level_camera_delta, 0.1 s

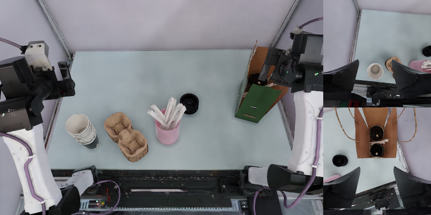R 371 593 457, 23 68 70, 95 1 -32, 83. L -340 551 413, -8 52 85, 100 0 9, 83. Camera 957, -2 86 50, 100 3 0

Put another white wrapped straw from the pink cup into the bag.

R501501501500500499501 L500500500500500500501
